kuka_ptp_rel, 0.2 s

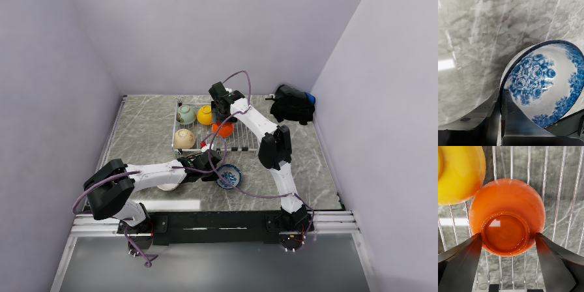R joints 33 134 128 -58 16 27, 463 -38 112, 51 0 -86, 3 -100 2, 68. L joints -57 90 48 -15 -9 -54, 198 2 49, 43 -37 -82, -8 -92 37, 6. Camera -123 9 855, 51 -2 -86, -2 -100 2

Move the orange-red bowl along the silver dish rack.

R: PTP_REL {A1 0.01, A2 -1.18, A3 -3.28, A4 3.49, A5 -0.09, A6 0.33}
R: GRIP(68.7)
L: PTP_REL {A1 0.09, A2 -0.09, A3 -0.03, A4 -0.02, A5 0.05, A6 0.07}
L: GRIP(24.0)
